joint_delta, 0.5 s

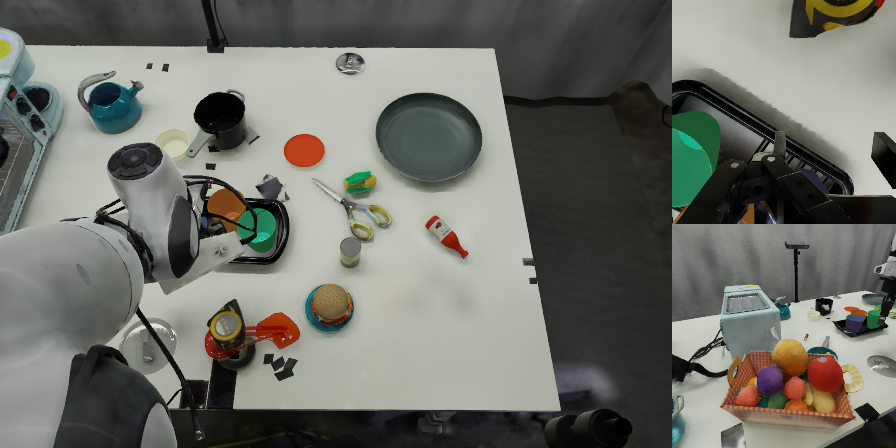R joints -17 22 5 -125 -3 147 -22, 546 -113 105, -2 1 -100, -23 97 1, 65. Camera 135 -248 974, 43 -14 -89, -31 -95 0

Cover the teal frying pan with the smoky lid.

R577426498366488570674480
